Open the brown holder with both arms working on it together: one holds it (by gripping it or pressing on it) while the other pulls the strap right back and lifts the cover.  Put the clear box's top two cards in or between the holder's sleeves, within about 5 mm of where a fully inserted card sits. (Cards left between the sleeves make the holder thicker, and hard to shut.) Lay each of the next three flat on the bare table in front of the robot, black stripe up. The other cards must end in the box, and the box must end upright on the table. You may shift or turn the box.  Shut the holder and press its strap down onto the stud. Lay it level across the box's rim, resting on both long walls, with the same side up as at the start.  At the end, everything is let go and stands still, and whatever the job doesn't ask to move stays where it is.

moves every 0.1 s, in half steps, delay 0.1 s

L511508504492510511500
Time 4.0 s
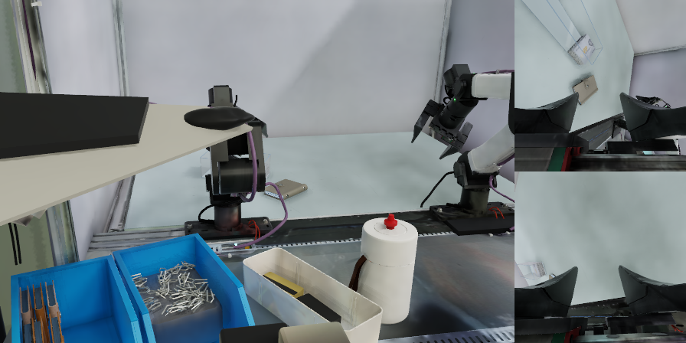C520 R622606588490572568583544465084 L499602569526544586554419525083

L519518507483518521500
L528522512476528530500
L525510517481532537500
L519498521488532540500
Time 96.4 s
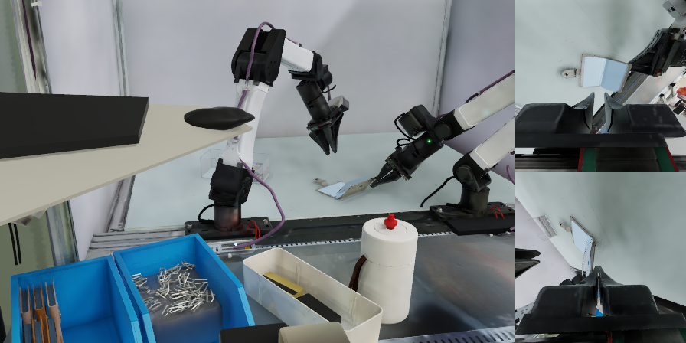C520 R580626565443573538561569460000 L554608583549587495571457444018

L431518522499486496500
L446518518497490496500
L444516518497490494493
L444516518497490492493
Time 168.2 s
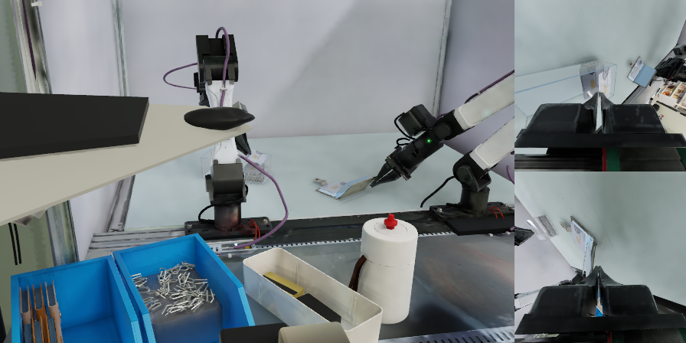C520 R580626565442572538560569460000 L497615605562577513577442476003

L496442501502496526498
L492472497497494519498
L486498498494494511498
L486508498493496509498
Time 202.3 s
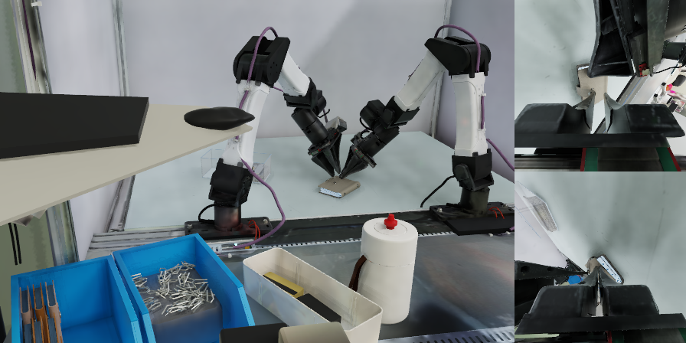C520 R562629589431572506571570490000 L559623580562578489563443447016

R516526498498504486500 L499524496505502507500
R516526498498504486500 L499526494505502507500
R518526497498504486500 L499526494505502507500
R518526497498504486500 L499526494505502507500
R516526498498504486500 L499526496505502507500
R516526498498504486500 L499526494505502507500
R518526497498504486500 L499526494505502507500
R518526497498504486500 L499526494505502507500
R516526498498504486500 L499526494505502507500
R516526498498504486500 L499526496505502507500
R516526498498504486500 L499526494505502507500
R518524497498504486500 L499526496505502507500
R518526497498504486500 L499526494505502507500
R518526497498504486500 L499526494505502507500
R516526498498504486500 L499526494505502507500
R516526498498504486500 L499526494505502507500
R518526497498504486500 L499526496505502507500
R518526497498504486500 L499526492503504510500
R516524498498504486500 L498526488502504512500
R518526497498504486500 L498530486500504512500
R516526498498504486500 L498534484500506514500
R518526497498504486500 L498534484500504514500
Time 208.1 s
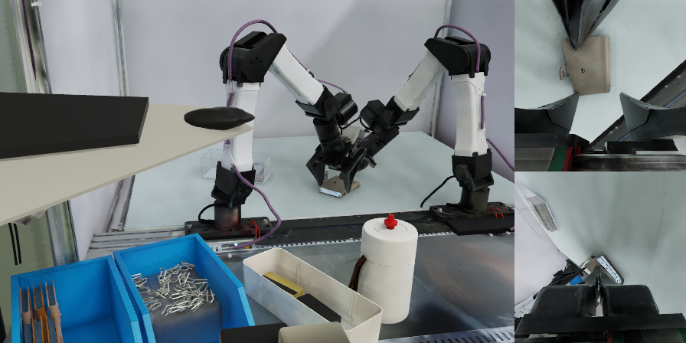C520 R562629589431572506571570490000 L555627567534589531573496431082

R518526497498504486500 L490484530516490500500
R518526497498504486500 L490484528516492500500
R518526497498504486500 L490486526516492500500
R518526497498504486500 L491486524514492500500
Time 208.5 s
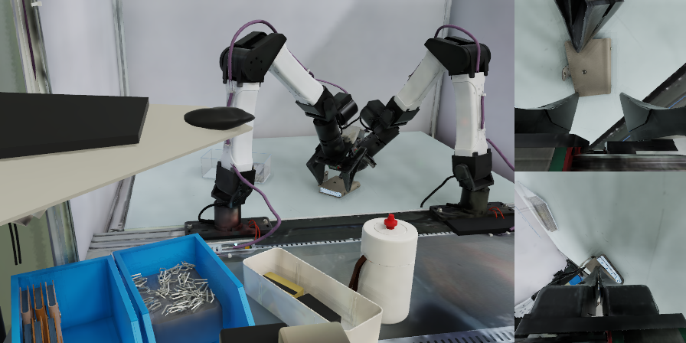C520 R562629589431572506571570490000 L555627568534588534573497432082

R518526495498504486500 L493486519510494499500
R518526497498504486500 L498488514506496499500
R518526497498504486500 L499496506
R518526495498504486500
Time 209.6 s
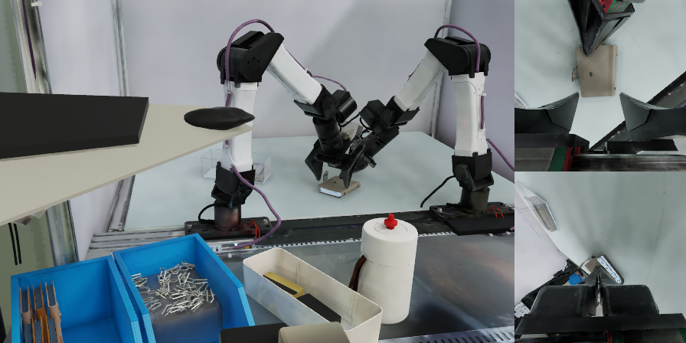C520 R562629589430572506571570490000 L555625571533585540576501435082

R518526497498504486500 L496542503
R518526497498504486500 L492546501497498505500
R518526497498504486500 L494544499497498505500
R514520498499504490500 L494538501
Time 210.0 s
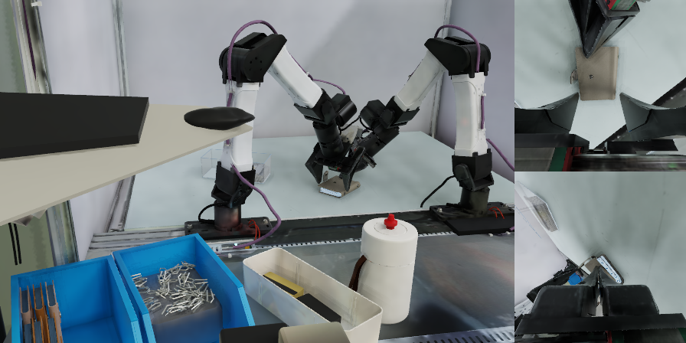C520 R562629589430572506571570490000 L555628571533585541577501436082

R510516499499504492500 L494536501
R508510499499502494500 L494538501
R508510499 L494534501
R508510499 L494528501
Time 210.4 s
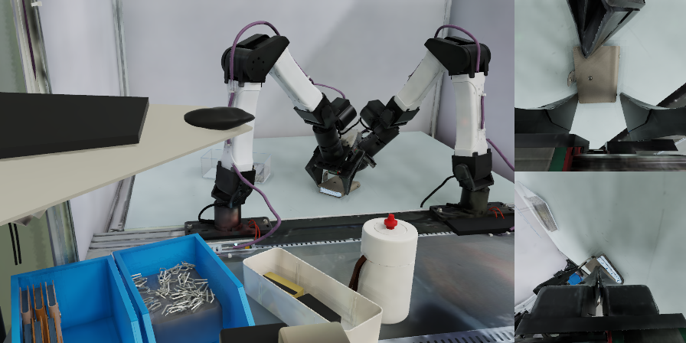C520 R562629589430572506571570490000 L555631571534585541577500436082

R508510499 L492524499
R508510499 L492522499
R508510499 L492522497497498505500
R508510499 L490522497497498505500
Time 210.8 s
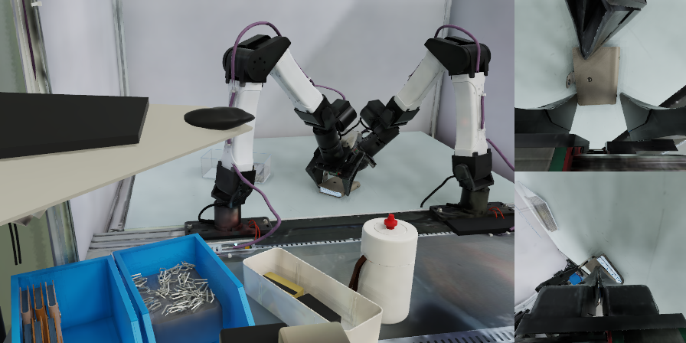C520 R562629589430571506571570490000 L556631571534584542577500436082

R508510499 L490520497497498505500
R508510499 L492512499
R508510499 L496506501
R508510499 L496506499
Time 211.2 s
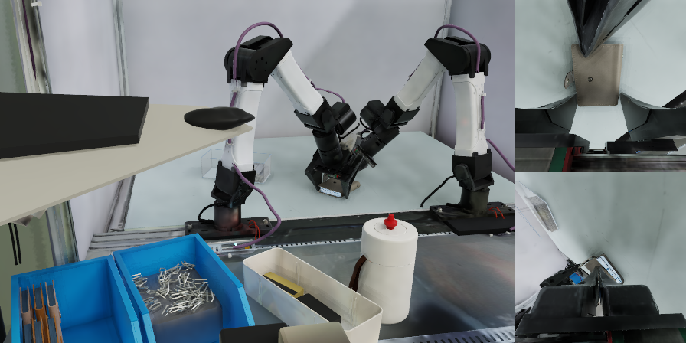C520 R562629589430571506571570490000 L555633571533585541577501437082

R508510499 L496504499
R508510499499502494500 L496504499
R508510499 L496504499
R508510499 L496504499
R508510499 L496504499
R508510499499502494500 L496504499
R508510499499502494500 L496504499
R508510499499502494500 L496504499
R508510499499502494500 L496504499498502502478
R508510499499502494500 L496504499498502502478
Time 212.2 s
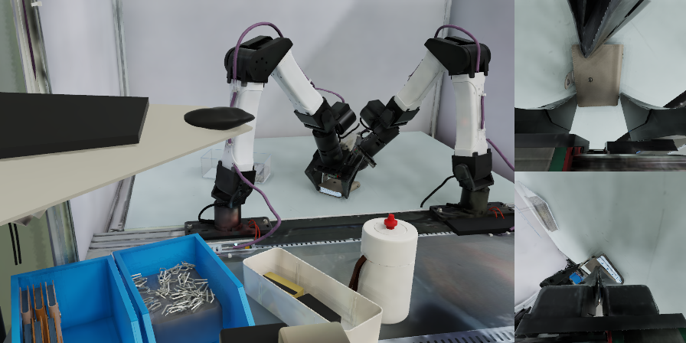C520 R562629589430571506571570490000 L555633571533585541578500437080

R508510499499502494500 L496504499498500502483
R508512499499502494500 L495504497498502502487
R508512499499502494500 L495504497498502502487
R508512499499502494500 L495504497498502502487
R508512499499502494500 L495504497
R508512497499502494500 L495504497
R508512497499502494500 L495504497
R508512499499502494500 L495504497
R508512499499502494500 L495504497
R508512497499502494500 L495504497
R508512499499502494500 L496504499
R508512499499502494500 L495504497
R508510499499502494500 L495504497
R508510497499502494500 L495504497
R508512499499502494500 L495504497
R508510499499502494500 L495504497
R508510499499502494500 L495504497
R514520496499504490500 L495504497498502502514
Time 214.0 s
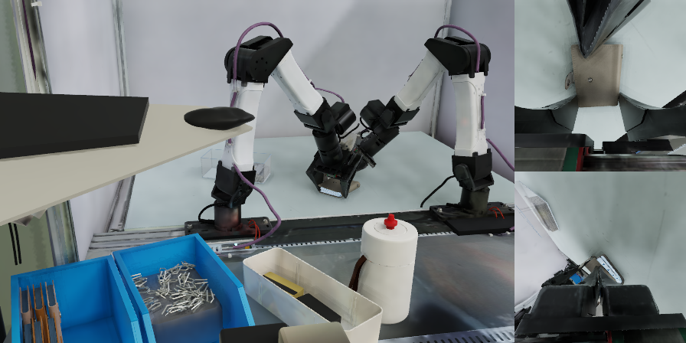C520 R561628589430571506571570490000 L555633571533585541578500437075

R518528495498506484500 L495504497498502502510
R518528495498506484500 L495504497498500502509
R518526495498506486500 L499504494
R520526497498506486500 L501478492
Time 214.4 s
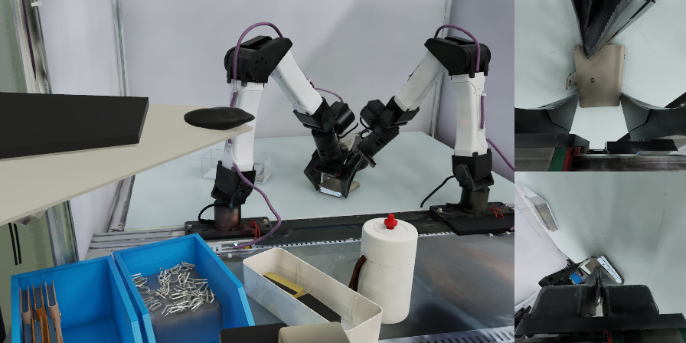C520 R561629589430571506571570490000 L555633572533585541578500437082

R520526497498506486500 L501452492
R520526497498506486500 L501430492492502499500
R518526495498506486500 L503410495489504494500
R518526495498504486500 L504398512481506481478
R518526495498504486500 L504394526473506470478
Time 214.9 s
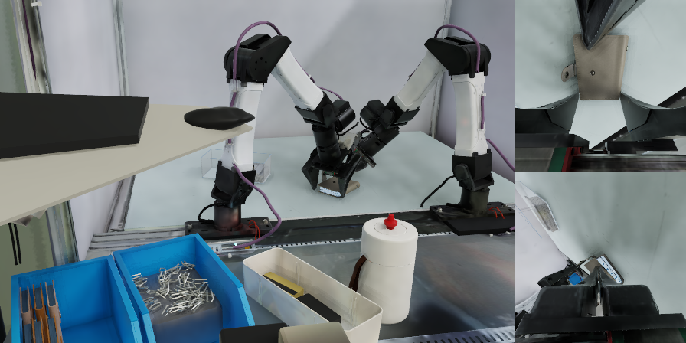C520 R561629589430571507571570490000 L552631570528590534578499437080

R519526495498506484500 L498408541468508462460
R521528493496506484500 L491422552468506460461
R523532491495504482500 L486438559468506460460
R521526489494504487500 L493458548464512459467
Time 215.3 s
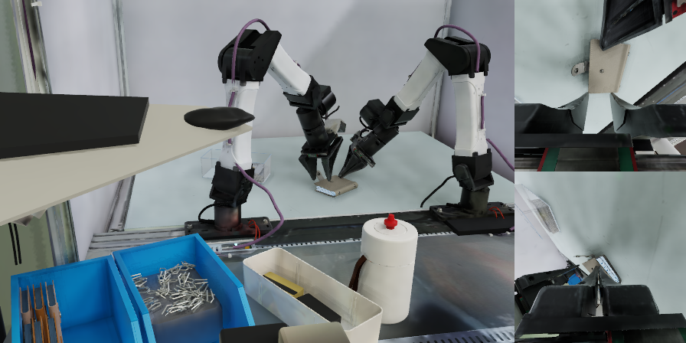C520 R561629590430571508571570491000 L546624576538591518578480440038

R519526489494504487500 L513474534460520459466
R519524489496504486500 L526474537459520455475
R519526489496504486500 L548478537472518460500
R519526489496504486500 L560482534483516466500
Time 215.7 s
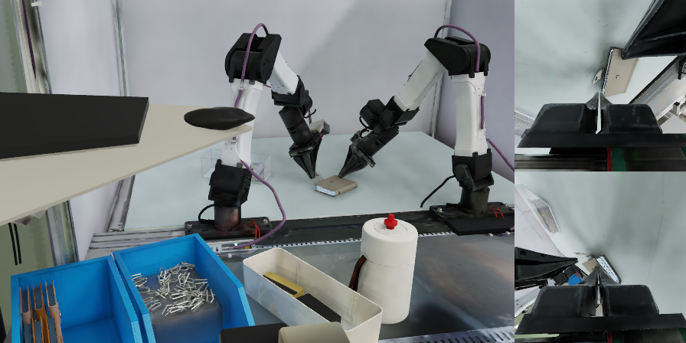C520 R561629590430571508571570491000 L543628584548588498574458447000

R519526491496504486500 L564472511494512473500
R519526491496504486500 L566460498501510478500
R519524491494504487500 L569452490507508477500
R519524491494504487500 L571452490509506478500
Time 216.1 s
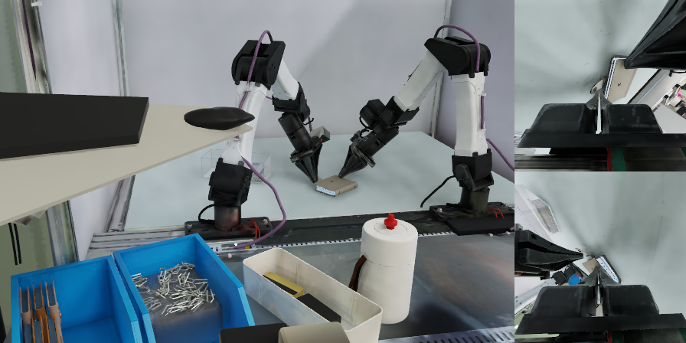C520 R561629590430571508571570491000 L546631585552585488570450449000

R519524491494504487500 L566454492509502480500
R519524489496504486500 L560456493507500481500
R519524489494504487500 L552454494507498481500
R519524489494504487500 L553454490507500481500
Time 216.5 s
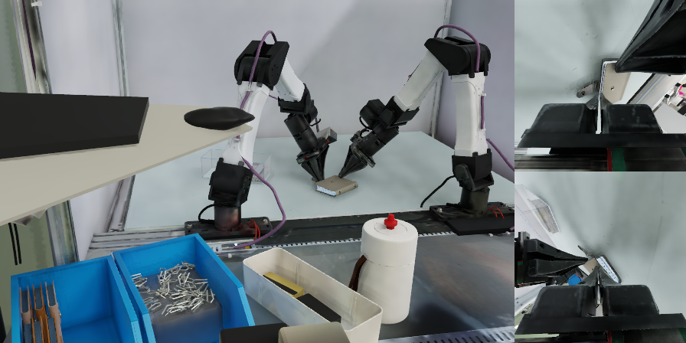C520 R561629590430571508571570491000 L549632583552584488569450447000

R519524489494504487500 L557452488507502481500
R519524489494504487500 L555448488505502481500
R519524489494504487500 L554452484506502483500
R519524489494504487500 L554456482504504483500
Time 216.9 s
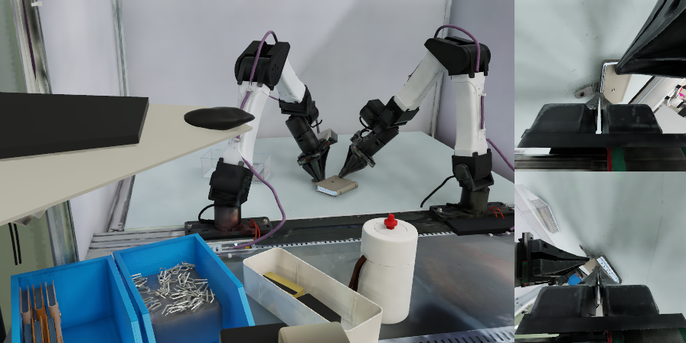C520 R561629590430571508571570491000 L550633583552585489569451448000

R519524489494504487500 L555460478504504483500
R519524489494504487500 L555460478502506484500
R519524489494504487500 L553460478502506484500
R519524489494504487500 L553460478501506482500
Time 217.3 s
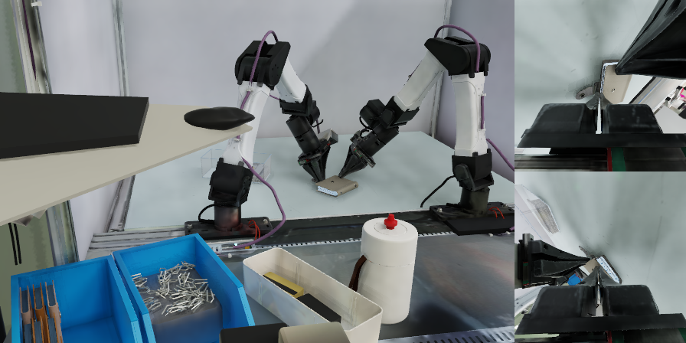C520 R561629590431571508571570491000 L550633583551585490570452448000

R517524489494504487500 L553458478501506482500
R517524489494504487500 L553458478501506482500
R519524489494504487500 L553458478501506482500
R519524491494504487500 L553458478501506482500
R519524489494504487500 L553458478501506482500
R519524489494504487500 L553458478501506482500
R519524489494504487500 L553458478501506482500
R519524489494504487500 L553458478501506482500
R519524489494504487500 L553458478501506482500
R519524489494504487500 L553458478501506482500
R519524489494504487500 L553458478501506482500
R500500500500500500500 L500500500500500500500
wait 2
L506498497
R506508497497500496500 L501488496507504493500
R507512495497502494500 L493478497514506488500
R511516494497502492500 L486462500513504482514
R513522494497502490500 L484442504509502476508
R517526491496502488500 L485434520504498471515
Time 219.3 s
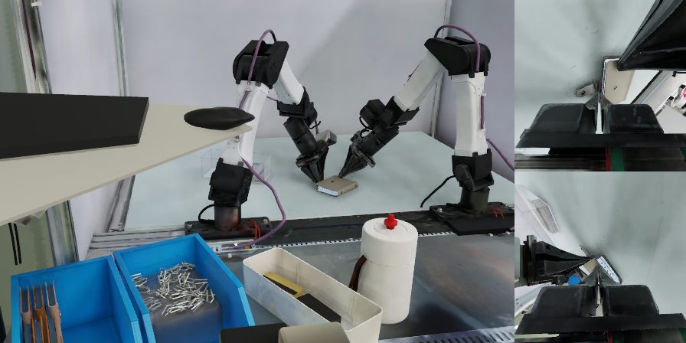C520 R561629590430571508571570491000 L548634582553584491569451446005

R519530491496504486500 L491428532503496463507
R519530491496504486500 L496432539500496460513
R519530491496504486500 L502438540500498460507
R519530491496504486500 L509444535501502465500
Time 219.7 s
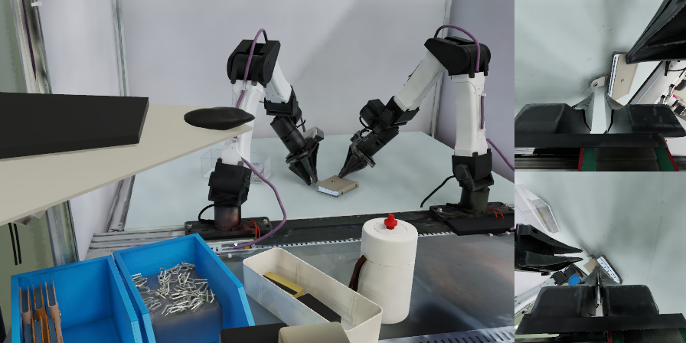C520 R561629590430571508571570491000 L542631585560579491567444451020

R519530491496502486500 L517458534504504471500
R519530491496504486500 L520466529505506477500
R519530491496502486500 L520470527507506481500
R519530491496504486500 L518468528510504482500
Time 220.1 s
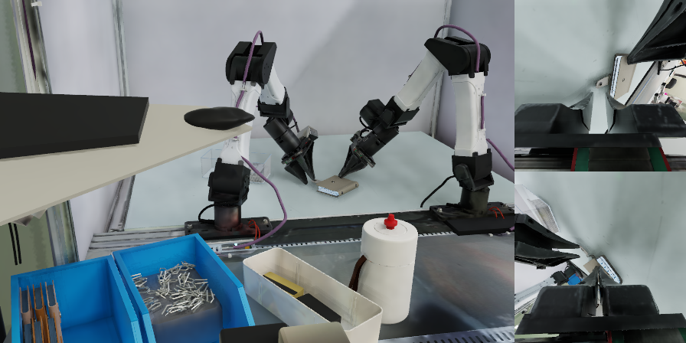C520 R561629590430571508571570491000 L541632588565575489563438454022

R519530491496504486500 L520468527510502482500
R519530491496504486500 L520472525510502484500
R519530491496504486500 L522478525510502484500
R519530491496502486500 L522480525512502486500
